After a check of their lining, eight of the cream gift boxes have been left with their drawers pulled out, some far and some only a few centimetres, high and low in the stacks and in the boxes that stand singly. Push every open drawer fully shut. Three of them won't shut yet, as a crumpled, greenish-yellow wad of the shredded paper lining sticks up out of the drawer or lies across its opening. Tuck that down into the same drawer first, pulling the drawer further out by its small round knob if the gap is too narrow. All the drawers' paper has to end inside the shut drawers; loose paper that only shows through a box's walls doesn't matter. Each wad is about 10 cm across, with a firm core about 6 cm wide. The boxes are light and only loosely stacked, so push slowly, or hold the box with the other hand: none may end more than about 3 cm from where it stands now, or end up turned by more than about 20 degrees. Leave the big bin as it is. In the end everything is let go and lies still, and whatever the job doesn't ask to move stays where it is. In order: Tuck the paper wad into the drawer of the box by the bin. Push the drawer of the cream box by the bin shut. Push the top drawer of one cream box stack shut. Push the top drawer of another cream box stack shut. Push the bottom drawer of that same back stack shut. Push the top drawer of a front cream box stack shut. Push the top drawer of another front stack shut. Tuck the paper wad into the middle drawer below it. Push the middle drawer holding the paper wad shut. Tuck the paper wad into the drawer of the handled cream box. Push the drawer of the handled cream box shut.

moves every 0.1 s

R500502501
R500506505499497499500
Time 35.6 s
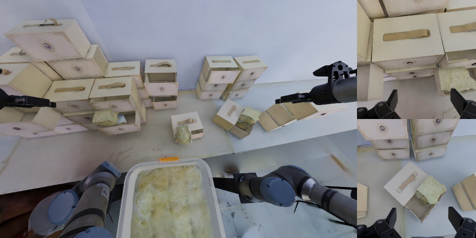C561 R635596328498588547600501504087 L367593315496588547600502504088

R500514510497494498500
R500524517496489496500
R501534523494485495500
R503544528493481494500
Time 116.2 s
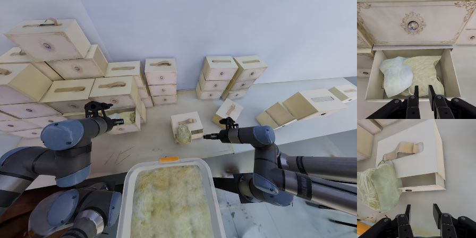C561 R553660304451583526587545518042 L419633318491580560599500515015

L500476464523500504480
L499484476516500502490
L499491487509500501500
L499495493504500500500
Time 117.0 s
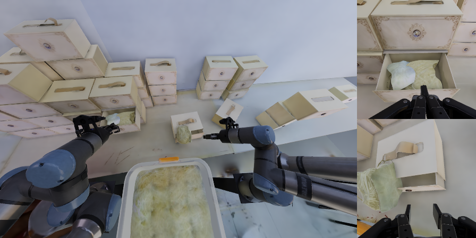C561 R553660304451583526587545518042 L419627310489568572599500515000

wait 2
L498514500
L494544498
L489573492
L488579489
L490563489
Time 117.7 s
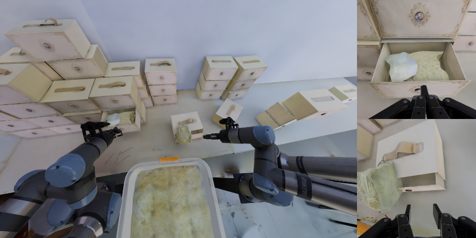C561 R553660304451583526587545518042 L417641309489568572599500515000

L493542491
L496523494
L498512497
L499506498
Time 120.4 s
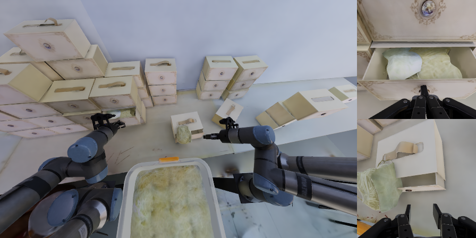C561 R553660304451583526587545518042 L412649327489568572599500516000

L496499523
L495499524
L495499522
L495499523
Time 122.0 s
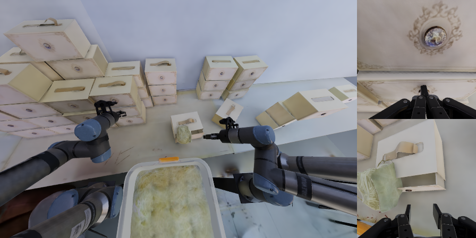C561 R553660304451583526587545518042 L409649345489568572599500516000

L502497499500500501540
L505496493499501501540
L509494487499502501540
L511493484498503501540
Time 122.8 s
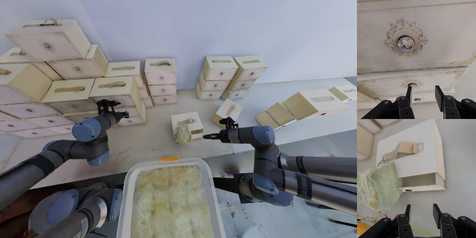C561 R553660304451583526587545518042 L417644340493572569600505506048

L551467490489521507540
L548469490490519506534
L535477493493514505520
L523484495496509503509
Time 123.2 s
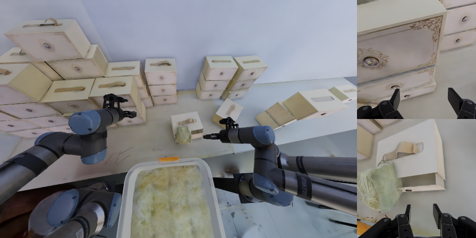C561 R553660304451583526587545518042 L429637338499577564599510490083

L513491497498505502507
L506495499
L503497499
L501498500
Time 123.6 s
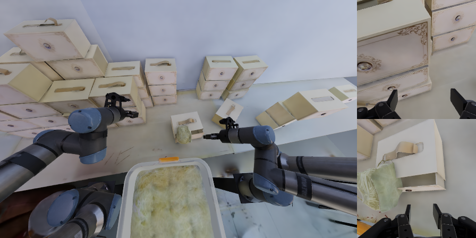C561 R553660304451583526587545518042 L431636337500578563598511486087

hold
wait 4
L505501501498502500500
L521503504495508502500
L545506507489517505500
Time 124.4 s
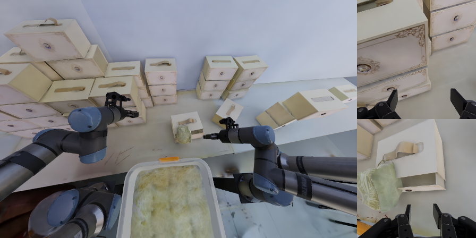C561 R553660304451583526587545518042 L433635338501579562598511484087

L575511508483528509500
L604517505478538512500
L629523496474547515500
L606520493479539513500
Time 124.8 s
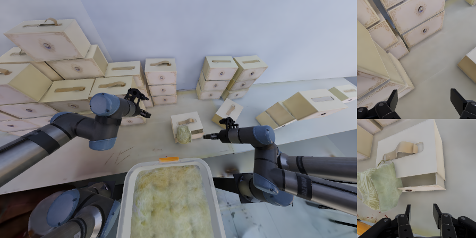C561 R553660304451583526587545518042 L454639339508588547588515455087

L618524481477543514500
L626528467476546515500
L601524470480537512500
L609528457479541513500
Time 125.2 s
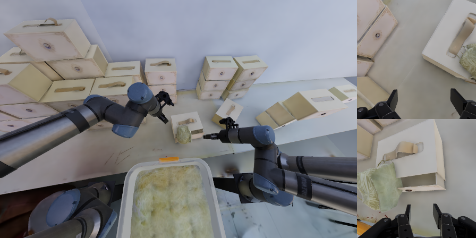C561 R553660304451583526587545518042 L482644333510596526565514425087

L608530447479542514500
L608531439479543514500
L597529437481539513500
L575524447485531510500
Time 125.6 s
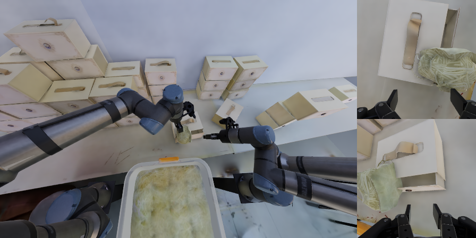C561 R553660304451583526587545518042 L507651319505600508535506406087

L549517462490521507500
L529511476494512504500
L515506487496506502500
L507504493498503501500
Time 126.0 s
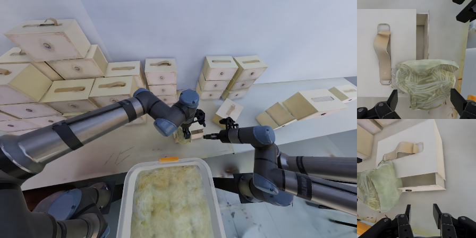C561 R553660304451583526587545518042 L515654312501600501522501402087

L504502497
L502502498
L501501499
hold
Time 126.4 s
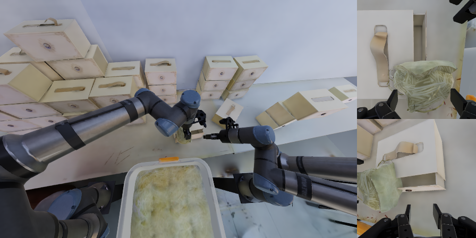C561 R553660304451583526587545518042 L516654311500600500521500402087

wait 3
L500506500
L500511500
L500515501
L500518500
L500518500
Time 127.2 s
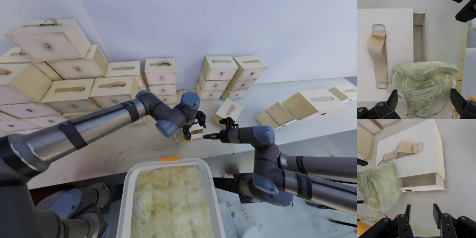C561 R553660304451583526587545518042 L516657312500600500521500402087

L500517500
L500516500
L500514500
L500513500
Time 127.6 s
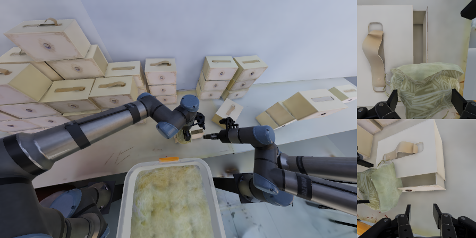C561 R553660304451583526587545518042 L516661312500600500521500402087

L500512500
L500511500
L500510500
L500509500
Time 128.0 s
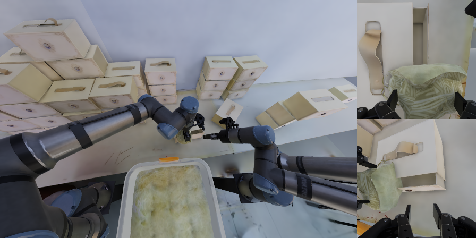C561 R553660304451583526587545518042 L517663312500600500521500402087

L500508499
L500507499
L500506499
L500506500
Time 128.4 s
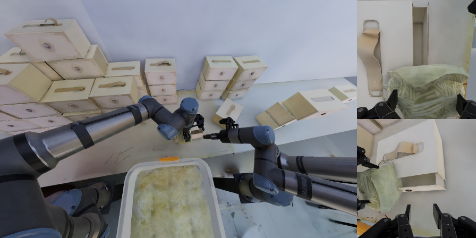C561 R553660304451583526587545518042 L517665312500600500521500402087

L500506500
L500506500
L499505500
L499505500
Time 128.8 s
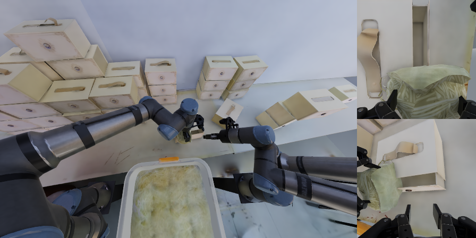C561 R553660304451583526587545518042 L517666312500600500521500402087

L499505500
L500505500
L500505500
L500505500
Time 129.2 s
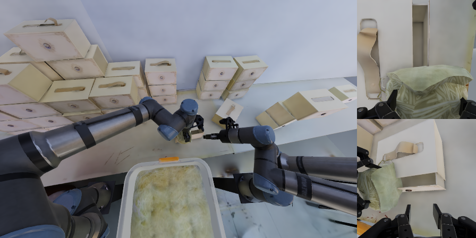C561 R553660304451583526587545518042 L517667312500600500521500402087

L500505500
L499505499
L499504499500500500460
L499503499500500500460
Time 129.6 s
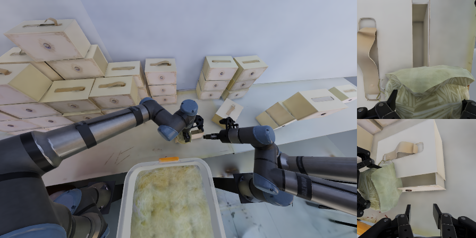C561 R553660304451583526587545518042 L517668312500600500521500402087

L500502500500500500460
hold
L500501500500500501460
L500500500500500501460
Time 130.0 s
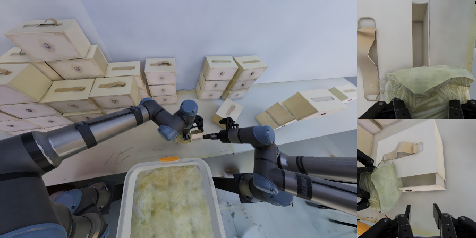C561 R553660304451583526587545518042 L517668312500600500521500402053

L500500500500500500460
L500500500500500500460
L500500500500500500460
L500500500500500500460
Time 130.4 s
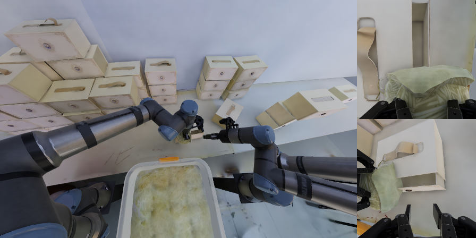C561 R553660304451583526587545518042 L517668312500600500521500402050

L500500500500500500460
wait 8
L499489505500497500490
L498478510500494500490
L498477513500486500490
L498478516500479500490
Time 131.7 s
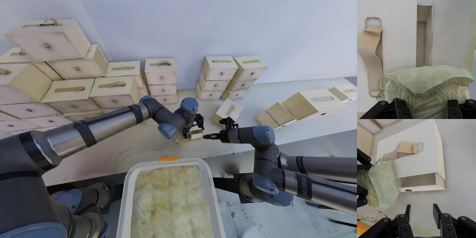C561 R553660304451583526587545518042 L516665313500600500526500403050

L498484517500474500490
L499490517500470500490
L499494517500468500490
L499497516500467500490
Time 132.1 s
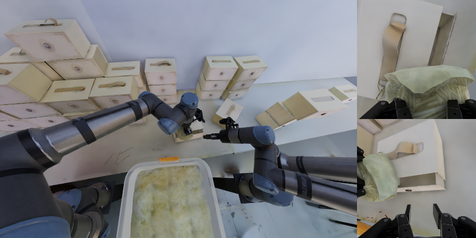C561 R553660304451583526587545518042 L516662317500600500547500412050

L499498516500467500490
L500499516500467500490
L500499516500467500490
L500499516500467500490
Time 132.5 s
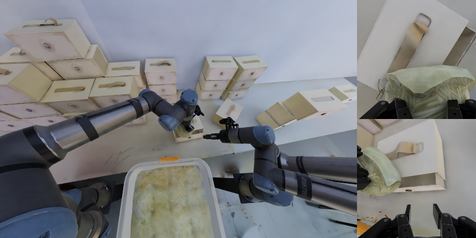C561 R553660304451583526587545518042 L516662321500600500570500428050

L500499516500467500490
L500499516500467500490
L500499516500467500490
L499499516500467500490
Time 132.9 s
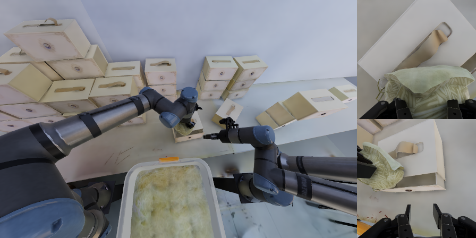C561 R553660304451583526587545518042 L516662324500600500587500450050

L499499512500475500490
L499500512500476500490
L500500511500478500490
L500501511500479500490
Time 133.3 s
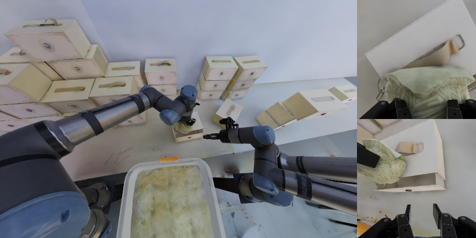C561 R553660304451583526587545518042 L516662327500600500595500469050

L500502509500483500490
L500504508501487500490
L499505506501491500490
L500505506501493500490
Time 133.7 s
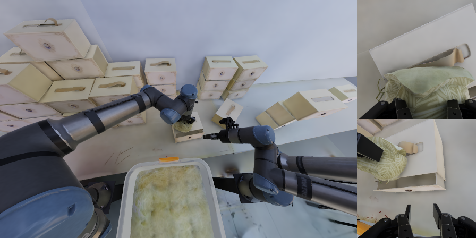C561 R553660304451583526587545518042 L516663329500600500598500481050

L499505505500495500490
L499506504500496500490
L499505503500496500490
L499505503
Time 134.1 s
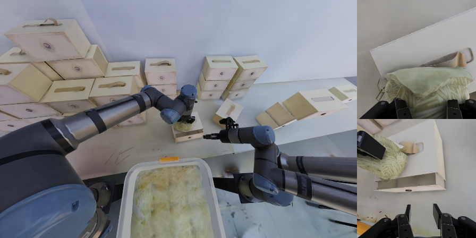C561 R553660304451583526587545518042 L516664330500600500599500485050

L499504502
L499504502
L499504502
L500504501
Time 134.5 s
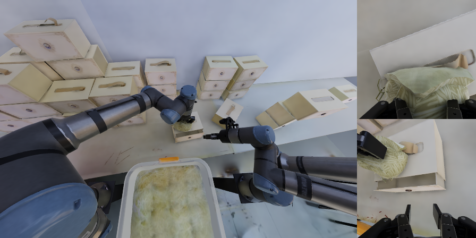C561 R553660304451583526587545518042 L516665330500600500599500486050

L500505501
L499505501
L499505501
L499505501
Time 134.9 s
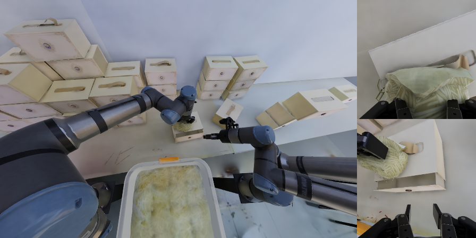C561 R553660304451583526587545518042 L516666331500600500599500486050

L499505501
L499505501
L499505501
L499505501
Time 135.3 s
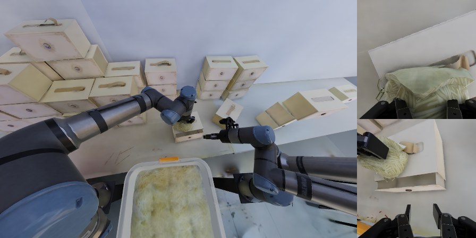C561 R553660304451583526587545518042 L516666331500600501599500486050

L499504501
L499504501
L499504500
L499504500
L499504500
L499504500
L499504500
L499502500
L498501500
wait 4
R497503500
R487510500
R474521500
R460533499
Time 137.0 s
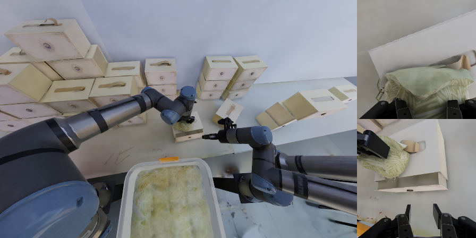C561 R550662304451583526587546518042 L516667331500600500599500486050

R450545497
R446553494
R448557492
R455554490
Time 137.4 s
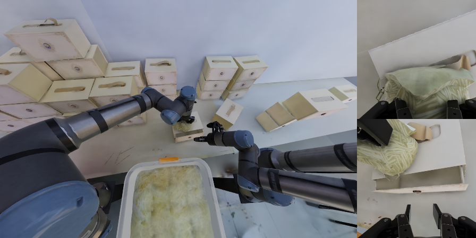C561 R538673304451583526587545518042 L516667331500600500599500486050

R466544491
R478530493
R487518496
R493509498
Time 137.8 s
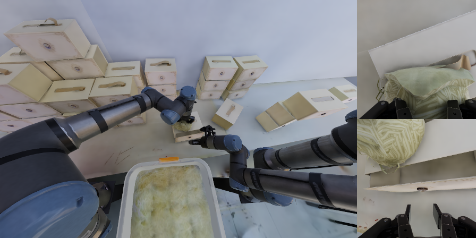C561 R531682302451583526587545518042 L516667331500600500599500486050

R496504499
R498502499
hold
hold
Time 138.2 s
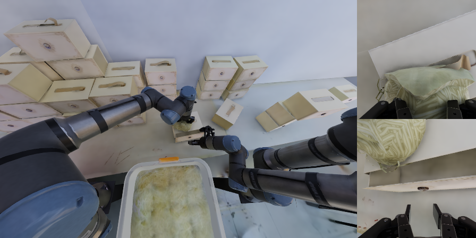C561 R531682302451583526587545518042 L516667331500600500599500486050

hold
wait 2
R500501503
R499503506
R499504508
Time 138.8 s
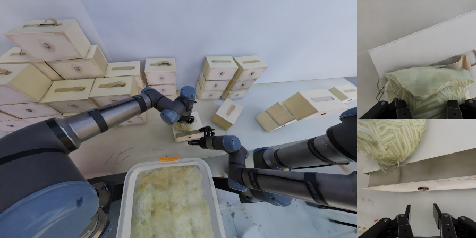C561 R531683302451583526587545518042 L516667331500600500599500486050

R498504509
R498504509
R498504508
R498504508
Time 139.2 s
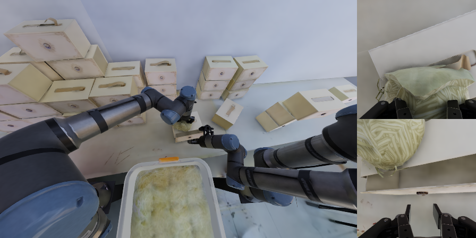C561 R530684304451583526587545518042 L516667331500600500599500486050

R499503507
R499502506
R499501505
R499501505
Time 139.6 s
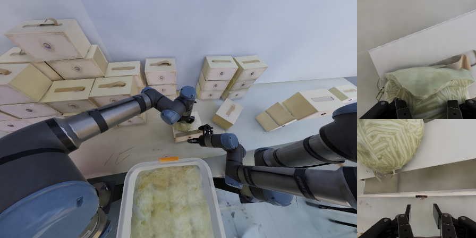C561 R530684306451583526587545518042 L516667331500600500599500486050

R499501505
R499500505
R499500505
R499500505
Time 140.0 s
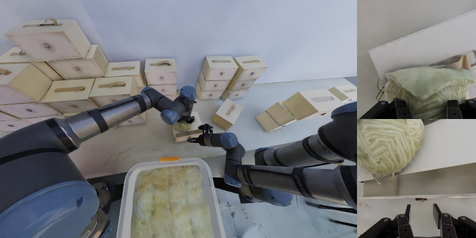C561 R530685307451583526587545518042 L516667331500600500599500486050

R499500505
R499500505
R499500505
R499500505
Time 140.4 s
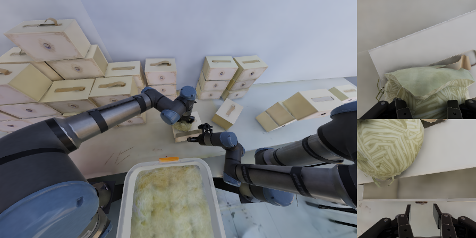C561 R529685308451583526587545518042 L516667331500600500599500486050

R499500504
R499500504
R499500504
R499500503
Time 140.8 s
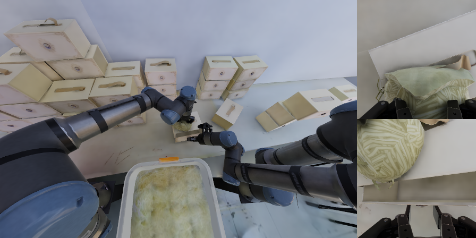C561 R529685309451583526587546518042 L516667331500600500599500486050

R500500503500500500460
R500501502500500500460
R500501501500500500460
hold
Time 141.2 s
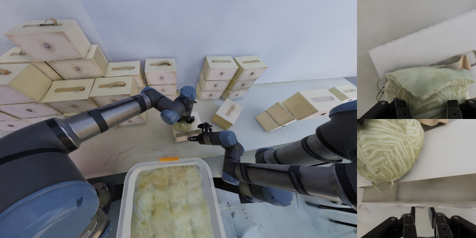C561 R529685309451583526587546518024 L516667331500600500599500486050

R500500501500500500474
R501501501500500500479
R501501500500500500479
R501501500500500500479
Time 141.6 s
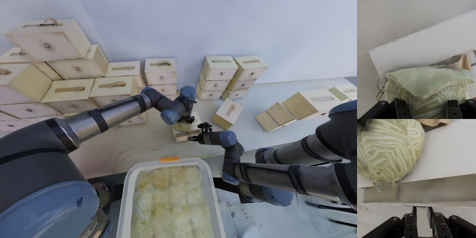C561 R529685309451583526587546518021 L516667331500600500599500486050

hold
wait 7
R502501494
R503501488
R505501483
